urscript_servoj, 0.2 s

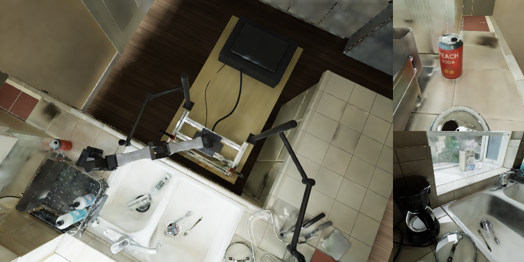R joints -49 158 149 -16 34 15, 397 -581 89, 8 -93 -36, -100 -8 0, 57. Camera 136 -12 1233, -13 -7 -99, -46 89 0
servoj([-0.8498, 2.7631, 2.5983, -0.2810, 0.5877, 0.2605])
rq_move(57)

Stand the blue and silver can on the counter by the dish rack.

servoj([-0.8573, 2.7501, 2.5501, -0.2516, 0.5863, 0.2549])
rq_move(76)
